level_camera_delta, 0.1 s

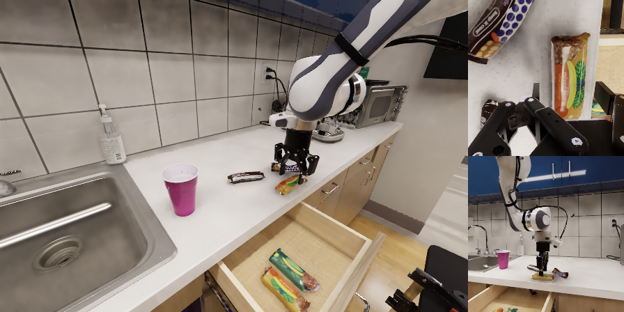R 192 317 523, 0 100 0, 64 0 -77, 67. Camera 541, 1 42 91, 100 -2 0

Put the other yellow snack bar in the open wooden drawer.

R498524504501501500499
